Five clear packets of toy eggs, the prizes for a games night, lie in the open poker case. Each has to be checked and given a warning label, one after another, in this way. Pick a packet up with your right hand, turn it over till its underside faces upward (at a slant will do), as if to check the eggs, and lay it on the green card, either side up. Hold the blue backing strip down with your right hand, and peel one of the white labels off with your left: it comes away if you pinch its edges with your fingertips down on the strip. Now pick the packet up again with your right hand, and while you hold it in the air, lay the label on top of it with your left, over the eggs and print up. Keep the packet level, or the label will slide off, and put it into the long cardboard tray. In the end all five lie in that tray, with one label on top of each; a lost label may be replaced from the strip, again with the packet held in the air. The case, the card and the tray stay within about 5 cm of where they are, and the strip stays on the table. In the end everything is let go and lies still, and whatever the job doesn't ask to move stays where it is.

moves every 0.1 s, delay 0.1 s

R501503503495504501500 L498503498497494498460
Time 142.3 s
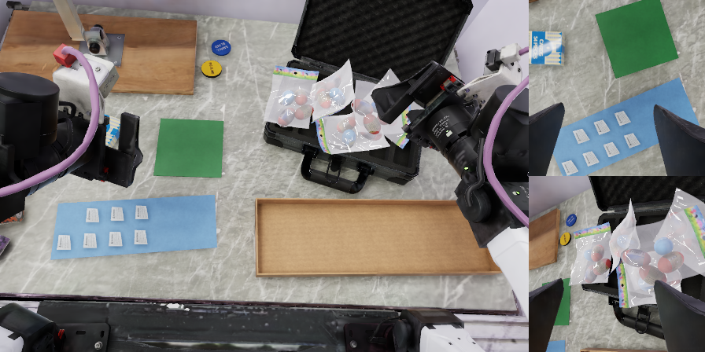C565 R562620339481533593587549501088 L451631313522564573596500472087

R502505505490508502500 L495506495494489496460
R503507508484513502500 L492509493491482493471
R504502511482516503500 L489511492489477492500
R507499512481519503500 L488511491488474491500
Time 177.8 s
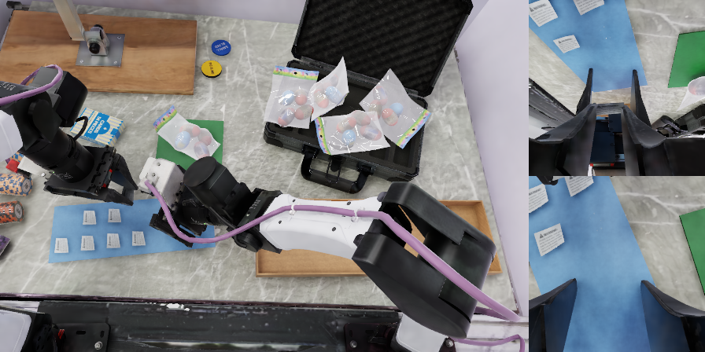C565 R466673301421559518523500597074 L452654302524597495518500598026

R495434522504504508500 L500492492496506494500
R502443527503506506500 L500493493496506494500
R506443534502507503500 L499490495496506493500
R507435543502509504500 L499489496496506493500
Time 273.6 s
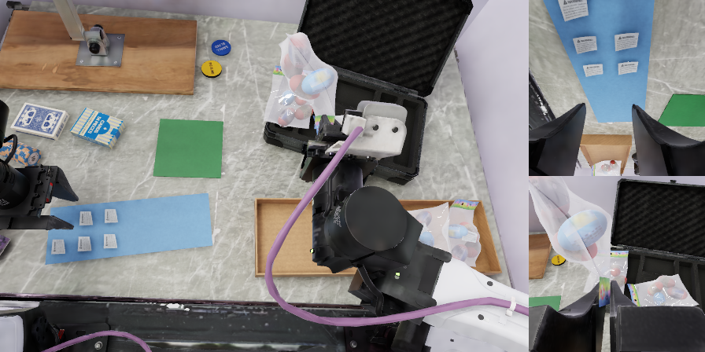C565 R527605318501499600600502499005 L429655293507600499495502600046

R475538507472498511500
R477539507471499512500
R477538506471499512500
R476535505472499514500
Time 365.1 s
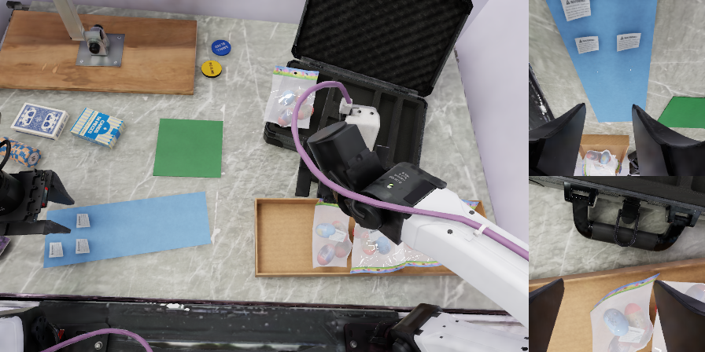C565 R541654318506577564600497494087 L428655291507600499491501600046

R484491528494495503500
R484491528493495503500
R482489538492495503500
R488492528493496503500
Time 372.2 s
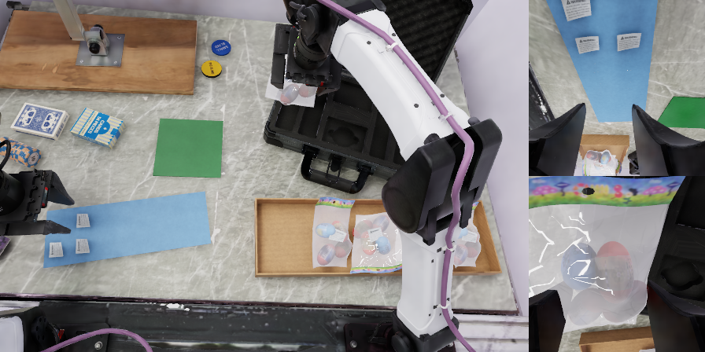C565 R527647361504590544600497497069 L428655291507600499491501600046

R501503499
hold
hold
hold
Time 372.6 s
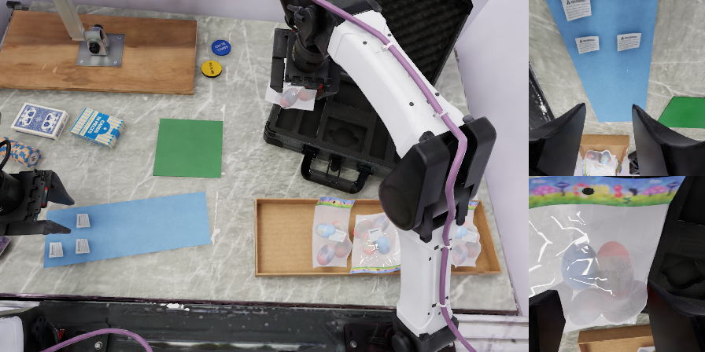C565 R527648361504591542600496497069 L428655291507600499491501600046

hold
R502492497505498496500
R503485494510496493500
R506474490517495489500
R505458490524493487500
R504446494530492487500
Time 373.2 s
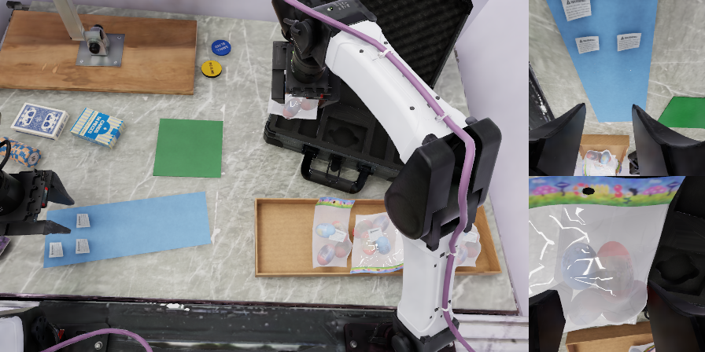C565 R528650356509590543599489501069 L428655291507600499491501600046

R506443499533493486500
R509448500533494485500
R510452501532495484500
R510454500531495484500
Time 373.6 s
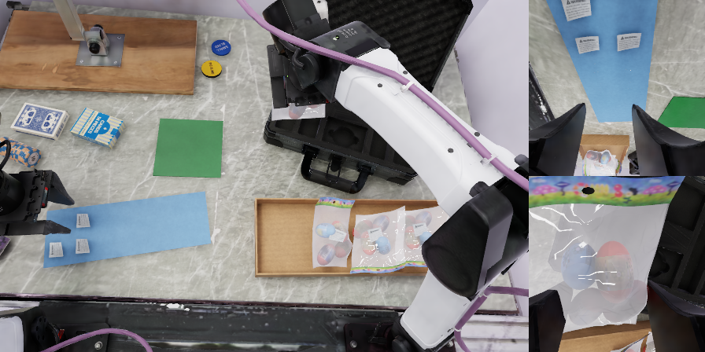C565 R529638351514576564597475508069 L428655291507600499491501600046

R509451499531495484500
R509449498532495485500
R509447497533496485500
R509446496533496486500
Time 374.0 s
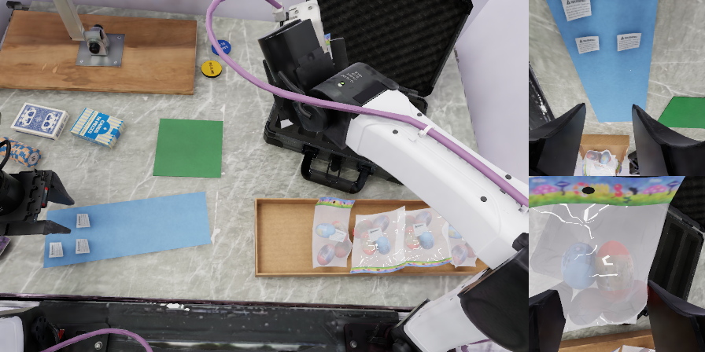C565 R531629347517557580590458511069 L428655291507600499491501600046

R509445495533496486500
R509444494532496487500
R508444493532496487500
R508443491532497488500
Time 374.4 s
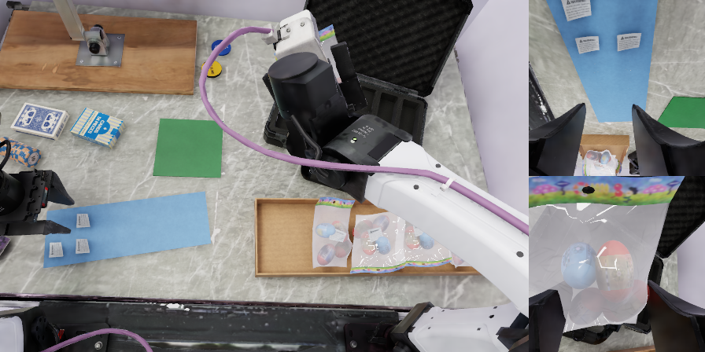C565 R533620343515534593581442507069 L428655291507600499491501600046

R507443489532496488500
R507443487532496489500
R508442486532496489500
R508442484532495490500
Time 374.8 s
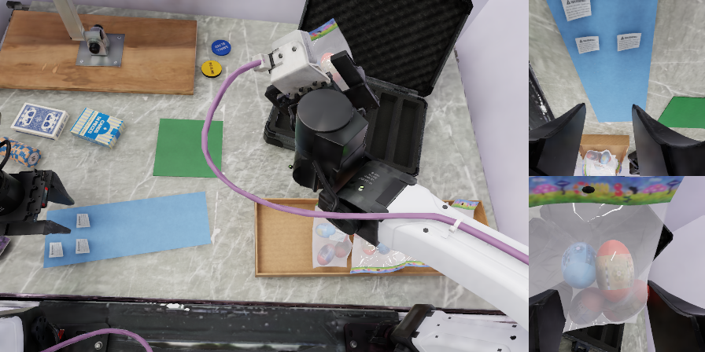C565 R534610340510508599570429499069 L428655291507600499491501600046

R508441482531494490500
R507442481531493490500
R505442479531491490500
R504444478531490490500
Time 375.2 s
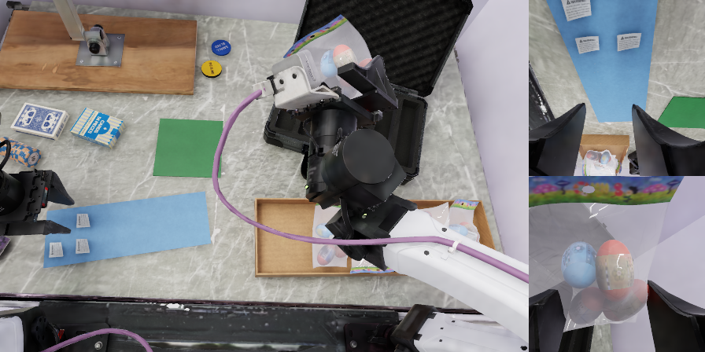C565 R537599336505484599559421484069 L428655291507600499491501600046

R504446477531489489500
R504446477531489488500
R505448476531489487500
R505449475530489487500
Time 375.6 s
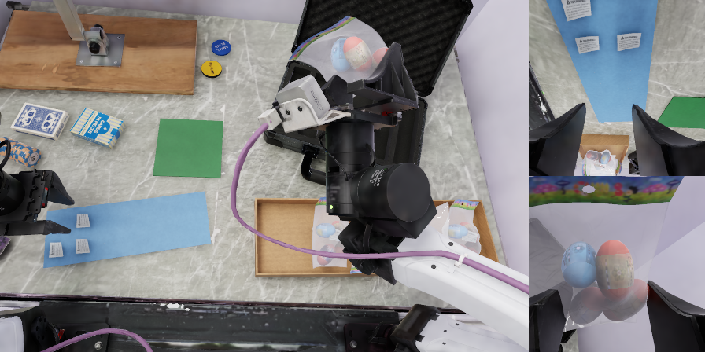C565 R538588332492462592550419471069 L428655291507600499491501600046

R503452474530488486500
R501453473530488486500
R500455472529488485500
R498459472528488485500
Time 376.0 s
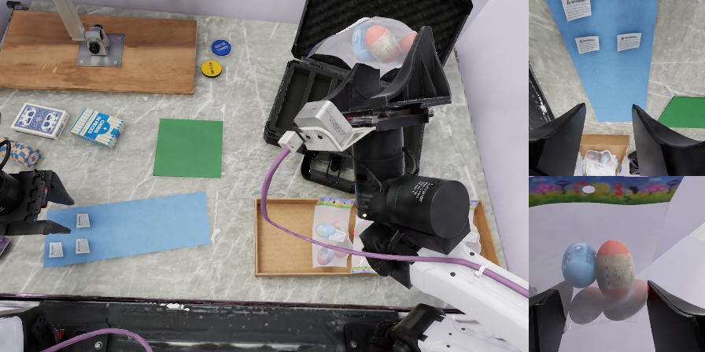C565 R541576327479444580542421456069 L428655291507600499491501600046

R498463472526488485500
R496474478520490490500
R494484483513492493500
R493493488508494497500
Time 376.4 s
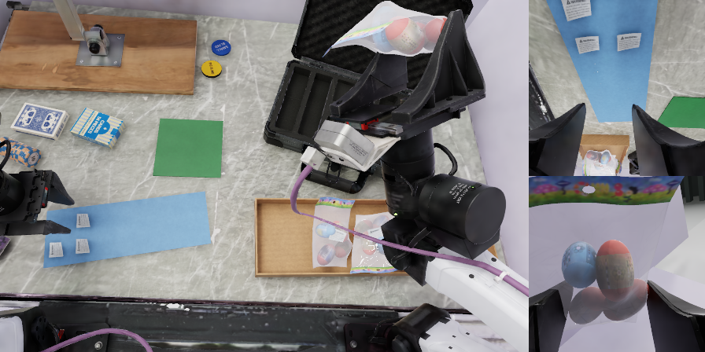C565 R542567322466433566536426443069 L428655291507600499491501600046

R496496491505497499500
R499497492504498500500
R501497494504499501500
R501498495503499501500
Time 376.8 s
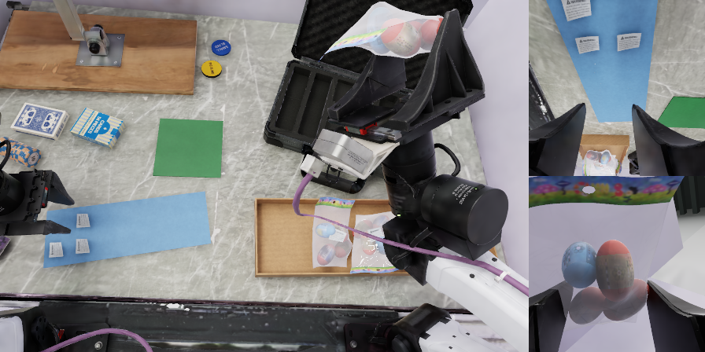C565 R540566321461432562535427442069 L428655291507600499491501600046

R502498496
hold
hold
hold
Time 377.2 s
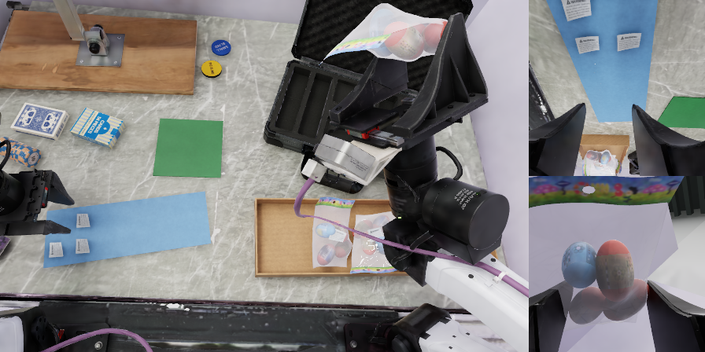C565 R540565319461430560536429440069 L428655291507600499491501600046

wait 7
R495507503495500500500
R491513505490499500500
R483524508482498501500
R478534511476498501500
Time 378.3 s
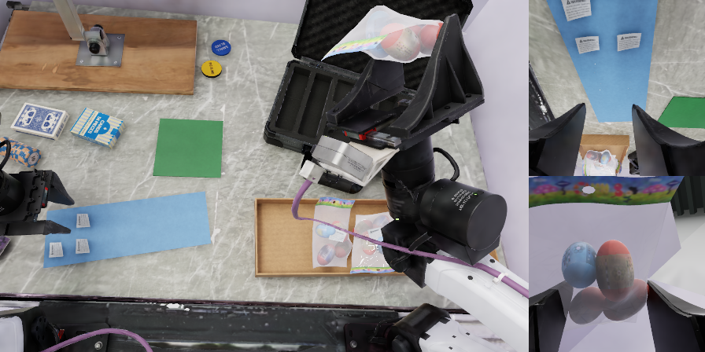C565 R539566319461432562537427443069 L428655291507600499491501600046

R476541514471498501500
R476546518468498501500
R477547519467498501500
R477545518467498502500
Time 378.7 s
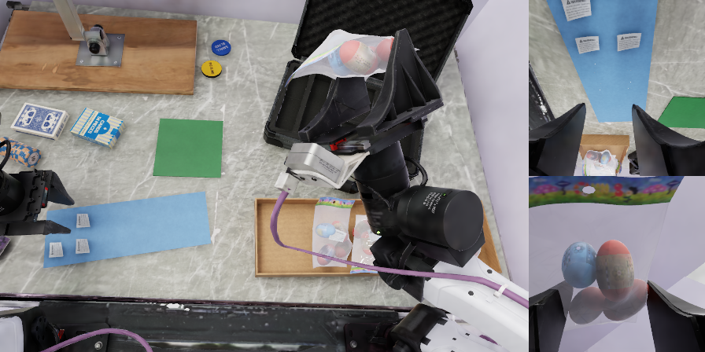C565 R531577321458448574539416463069 L428655291507600499491501600046

R476539515468498503500
R476533514469498505500
R474533514469498505500
R473537514468498504500
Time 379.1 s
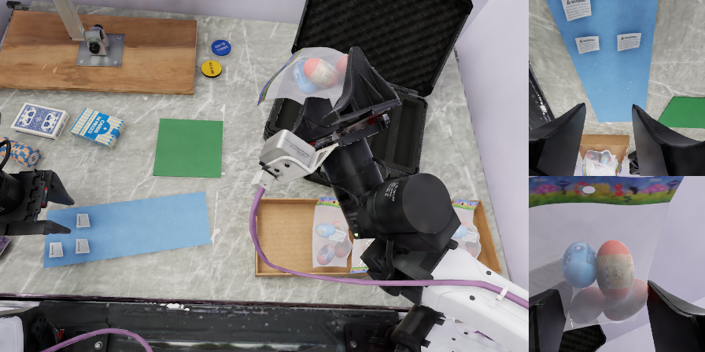C565 R524590325456472585540409491069 L428655291507600499491501600046

R472539513468498504500
R472539511468497504500
R472538509469497505500
R472537508469497505500
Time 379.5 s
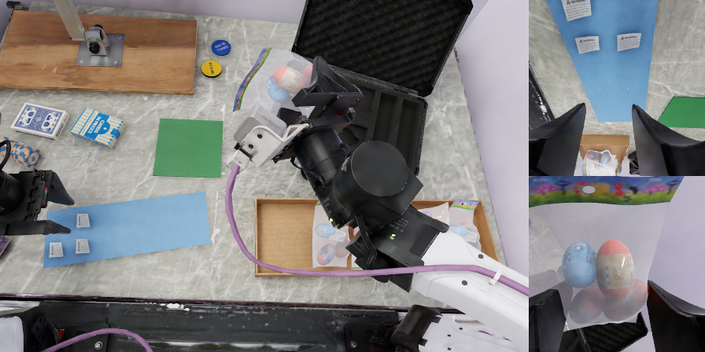C565 R516602329454498589540410519069 L428655291507600499491501600046

R470536507469497506500
R468535506469496506500
R468535506469496506500
R469535505469495506500
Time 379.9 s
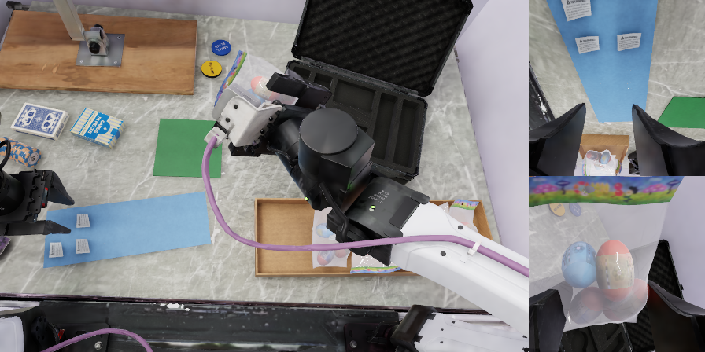C565 R508615332453523585541420544069 L428655291507600499491501600046

R469535505468496506500
R471534506468496506500
R470533505468496506500
R470533504468496506500
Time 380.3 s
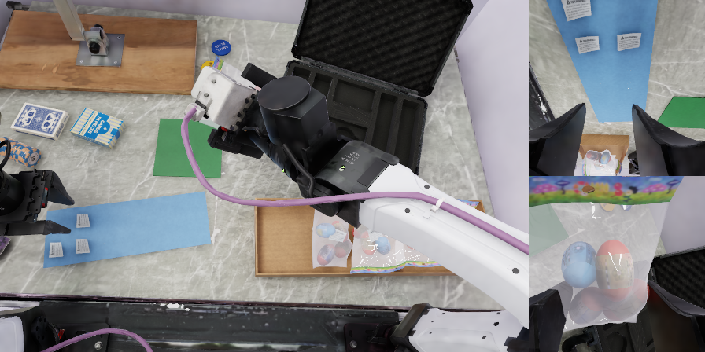C565 R500627335449545573541438567069 L428655291507600499491501600046

R469533502468496506500
R469532501468496506500
R469532501468496505500
R469532501468496505500
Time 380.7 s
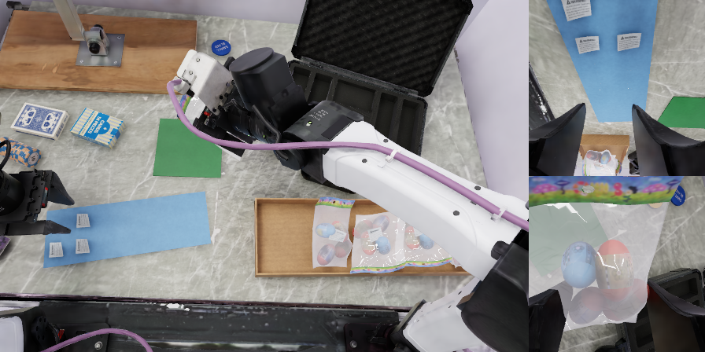C565 R492639338446563556540461583069 L428655291507600499491501600046

R470532500468496505500
R470532498468496505500
R471531497467496505500
R471530497467495505500
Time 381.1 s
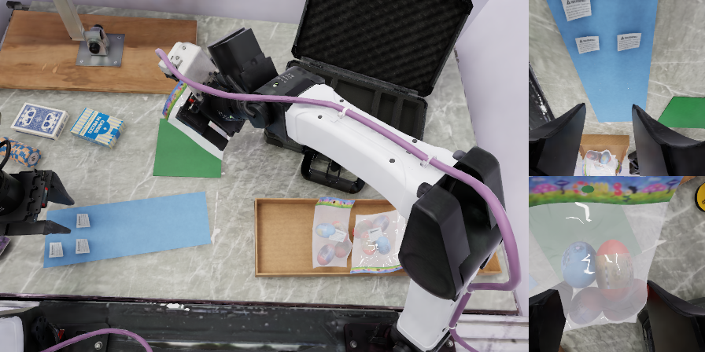C565 R483651341443574535539486591069 L428655291507600499491501600046

R473530496467495504500
R477529493469496504500
R484521489475497503500
R490518485479497502500
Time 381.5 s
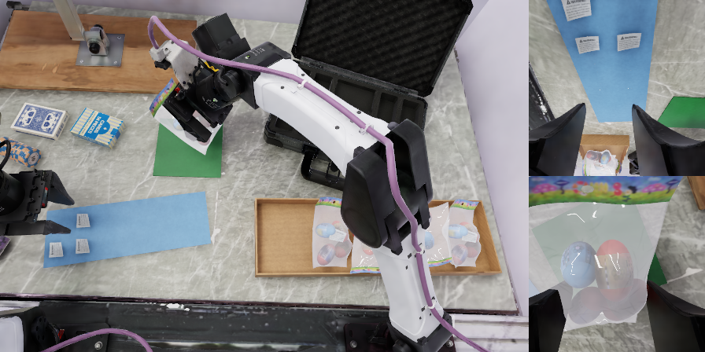C565 R475662344440579514536511593069 L428655291507600499491501600046

R493512486484497502500
R492509491487498503500
R495505493490499503500
R497505494492499503500
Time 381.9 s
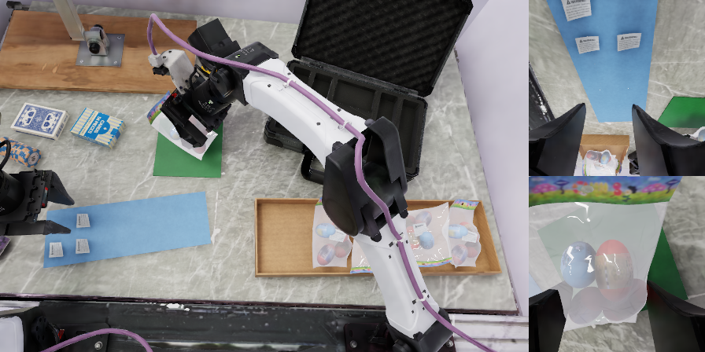C565 R473668342440580503534522591069 L428655291507600499491501600046

R498504494494499503500
R497504495495499503500
R497507495495500502500
R497510495495500502500
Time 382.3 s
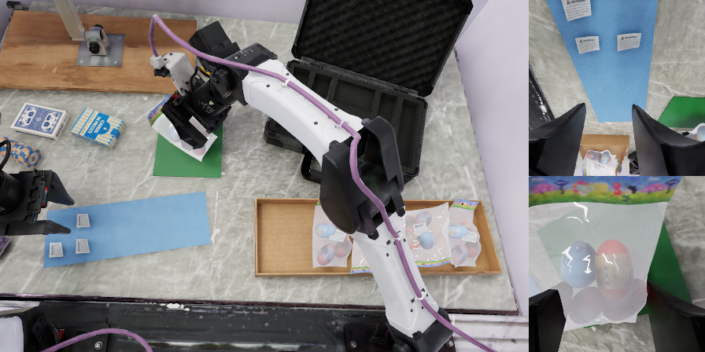C565 R473669342440580501534524591069 L428655291507600499491501600046

R497513495495500502500
R498513495495499502500
R497511495495499502500
R497508496496499502500
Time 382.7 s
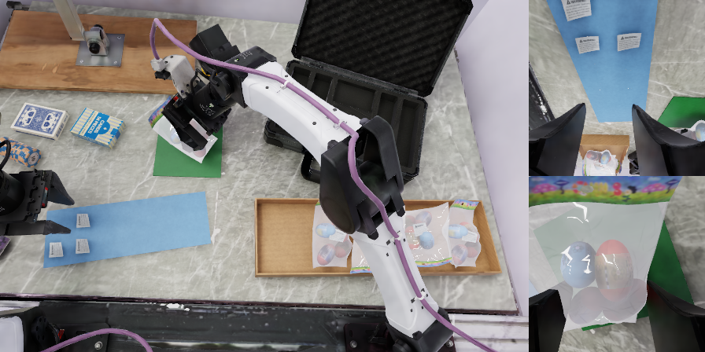C565 R473671342440580501534525591069 L428655291507600499491501600046

R497506496496499502500
R497504496496499503500
R497504495496499502500
R497505495496499502500
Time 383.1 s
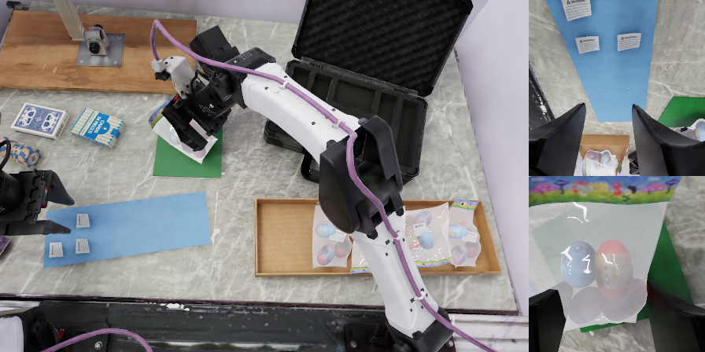C565 R472671342440580501534525591069 L428655291507600499491501600046

R498504496496500502500
R499503497497500501500
hold
hold
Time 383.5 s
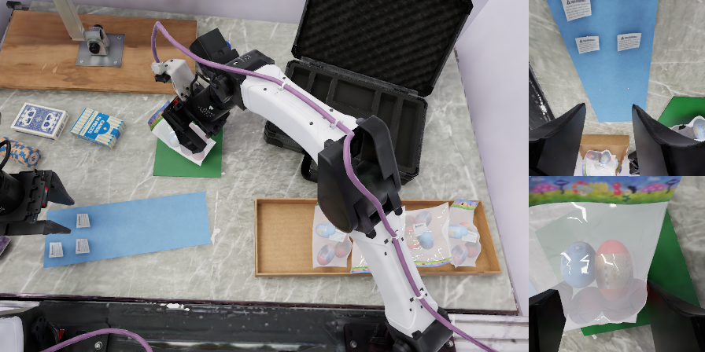C565 R472673341438579498533528590069 L428655291507600499491501600046

hold
hold
R500500501500500500519 L498505503
R500500500500500500519 L496509505
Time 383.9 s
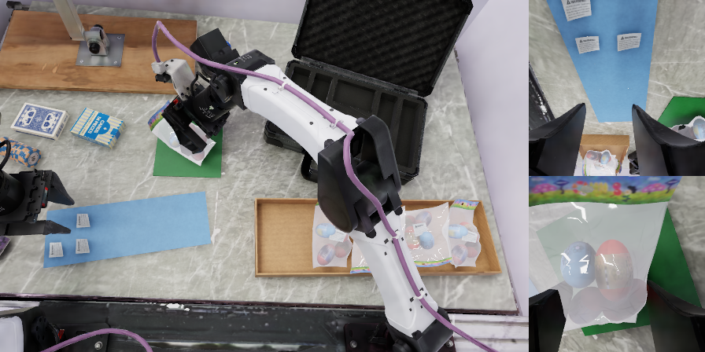C565 R472673341438579498533529590071 L428655291507600499491501600046

R502492502500500500515 L494514507
R505485504 L493519509
R508471506 L492521510
R511458508 L491520511
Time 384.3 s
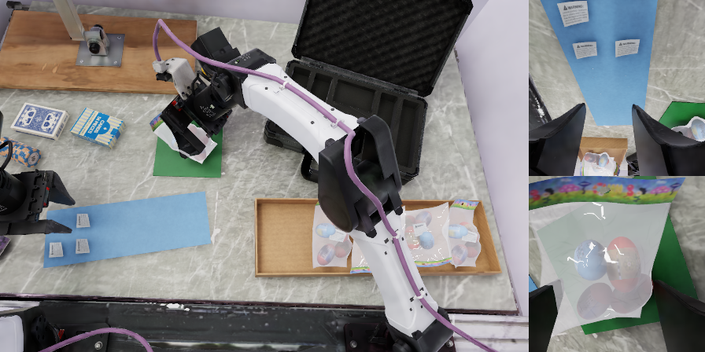C565 R472671341438578498533529590087 L427658292508600498490503599046

R510463505 L493516510
R506463495501498499494 L493514510
R503467484501497499494 L493515509
R500466480501496499488 L493515508
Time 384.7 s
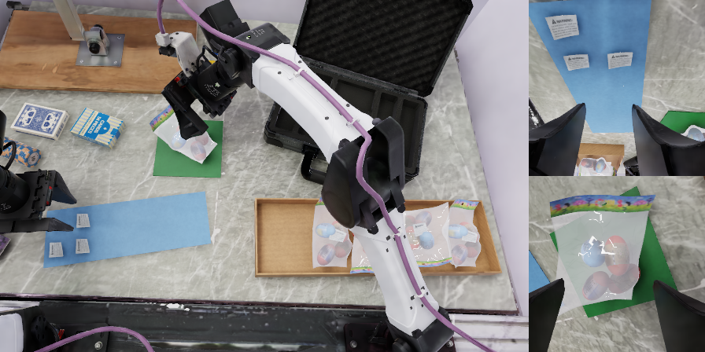C565 R474661345436577500535529589084 L426662294508600498490502599046

R493453478505496501488 L493516507
R486440474508495503488 L493515507
R482430471510495505488 L493514508
R485435477510496505488 L494512507
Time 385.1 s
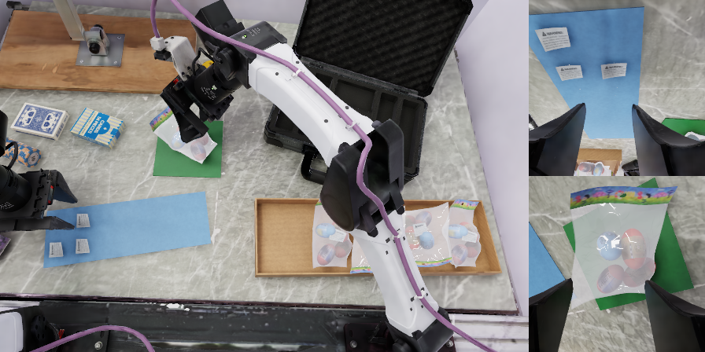C565 R472657340437578497532530590068 L425665295508600498490502599046

R485439476511498505488 L495511506
R485447474510499505492 L495510505
R482451469510499505495 L495511504
R485460475509499504500 L496510503
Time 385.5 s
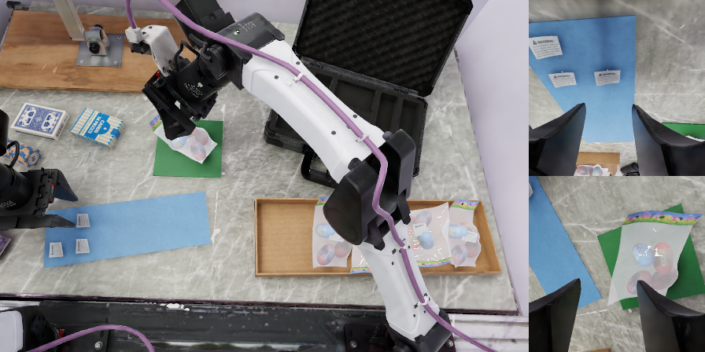C565 R467645333434575498527526593054 L424667296508600499490502600046

R480468474511499505500 L496509502
R479477473511500505500 L497508502
R477482469512501505500 L496508502
R478478476511501506500 L497508501
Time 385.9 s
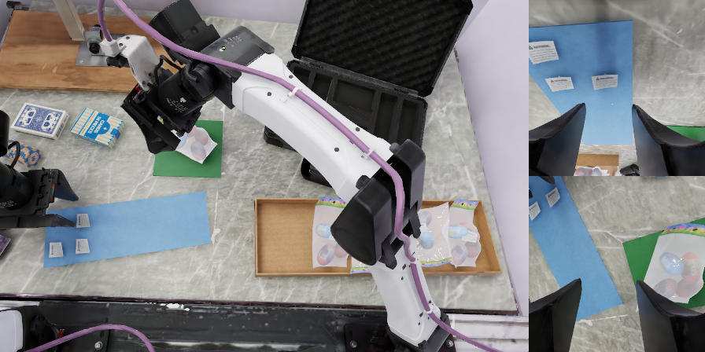C565 R461643323433574498524524594053 L424668297508600499490501600046

R475479478513501508500 L497508501
R475483481513501509500 L497508501
R475491478513502509500 L497509501
R478488484512502508500 L497508501
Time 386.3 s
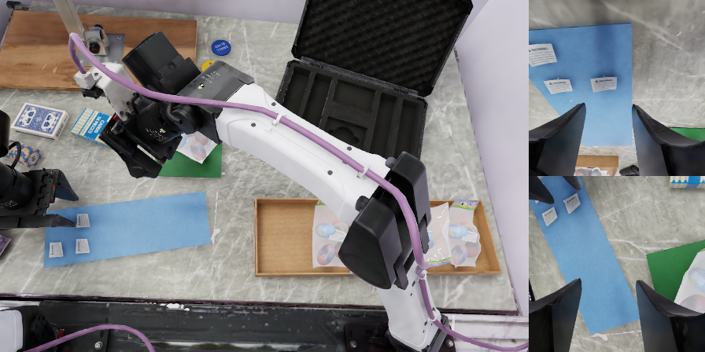C565 R455645313431572500521520596053 L424669297508600499490501600046

R477492484513501509500 L497509500
R477494487513501510500 L497508501
R478501486514501511500 L497509500
R480495490512501510500 L497508501
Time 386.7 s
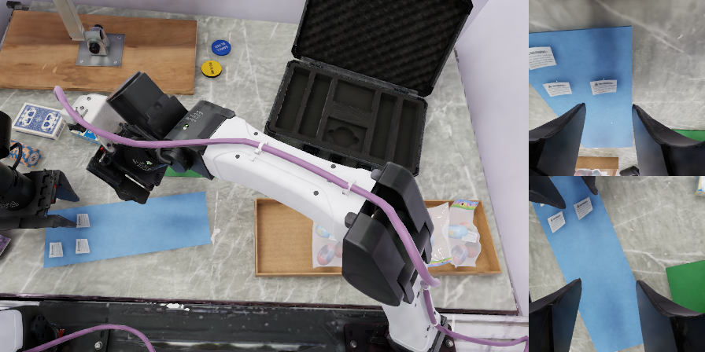C565 R450653306430571502518516597053 L424670297508600499490501600046

R479496491513501511500 L497508500
R478497493513501512500 L497508501
R479506492513502512500 L497509500
R482500494511502510500 L497508501
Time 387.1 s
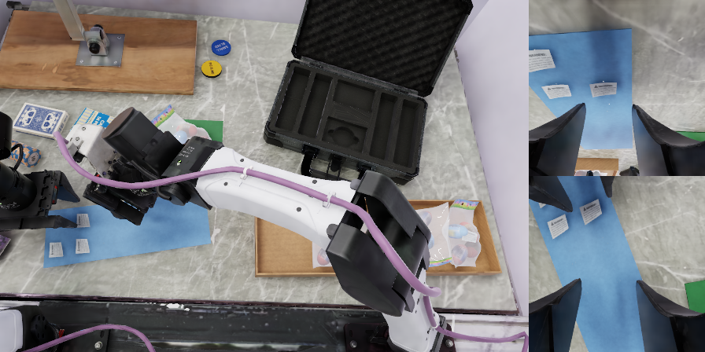C565 R446661300427568504516511598053 L424670297508600499490501600046

R480501494511501511500 L497509500
R479504496512501511500 L497509501
R484506498510502509500 L497509500
R487512497508502506500 L497507501
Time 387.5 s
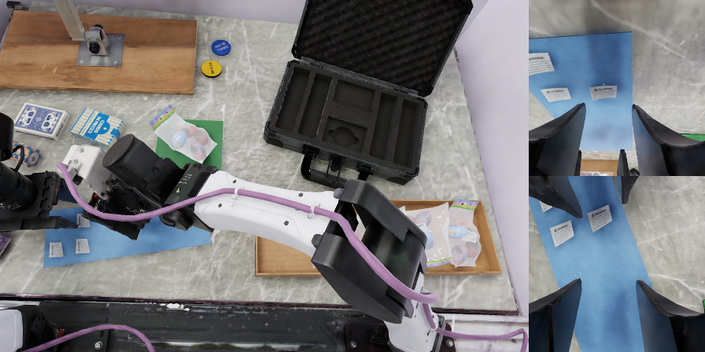C565 R443666296423563506514506599053 L424671297508600499490501600046

R488514498508502505500 L497506501
R493517501507502504500 L497506500
R497519501506502503500 L497506500
R498515502505502502500 L498505500
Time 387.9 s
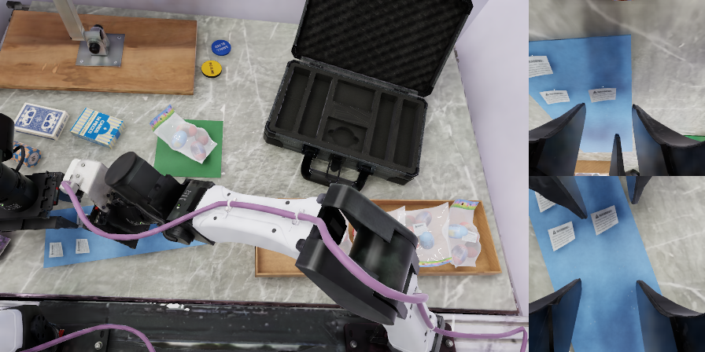C565 R441672295421561508513504599053 L423672297508600499490501600046

R496507503505502503500 L499503500
R496503504505502503500
R497505503505502502500
R499509502504502501500
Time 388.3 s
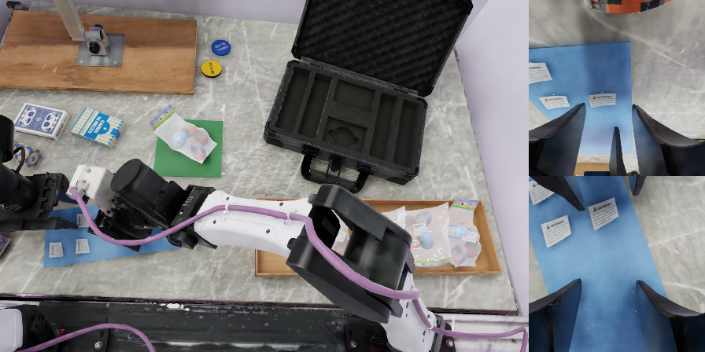C565 R442675295420560508513504599053 L423673297508600499491501600046

R500510502504502501500
R501513502504502500500
R502515502504502499500
R502515501503502498500
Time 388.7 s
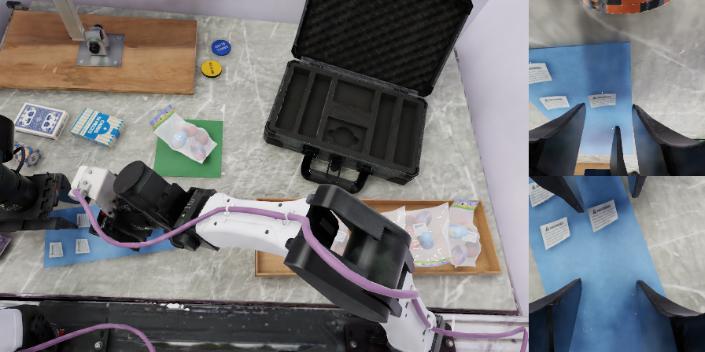C565 R441675295419558509513503599053 L423673297508600499491501600046

R503515501503502498500
R504515501502502497500
R505515500502502497500
R505515500502502496500
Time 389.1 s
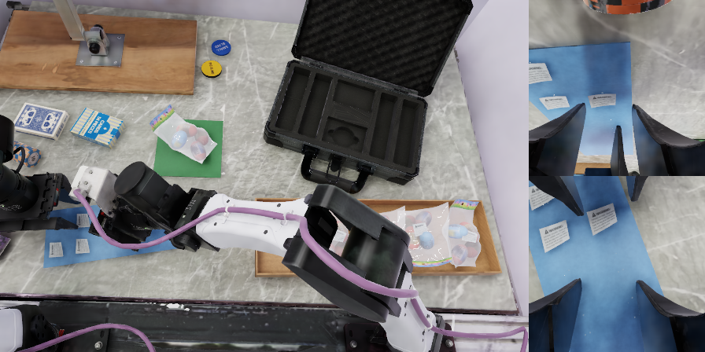C565 R441675295418556509513502599053 L423673297508600499491501600046

R505515500502502496500
R505514500502502496500
R505514499501502496500
R506514499501501496500
